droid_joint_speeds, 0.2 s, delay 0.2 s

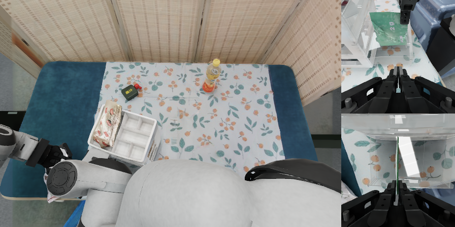R joints 14 18 46 -132 -26 147 55, 266 226 129, 6 6 -100, -35 -93 -8, 5. L joints 23 12 11 -137 -28 108 118, 332 355 117, -24 -66 -71, -94 35 0, 2. Camera 203 -28 869, 40 -1 -92, -5 -100 -1

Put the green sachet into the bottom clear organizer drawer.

[0.02, -0.01, -0.01, 0.01, -0.01, -0.03, 0.02, 0.76, 0.00, 0.00, 0.00, 0.00, 0.00, 0.00, 0.00, 1.00]
